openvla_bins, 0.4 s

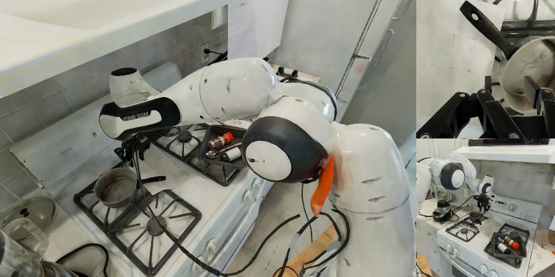R -262 81 824, -11 77 63, -62 45 -64, 40. Camera 786, -1 -71 -71

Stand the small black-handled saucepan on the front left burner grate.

123 130 127 131 123 123 119
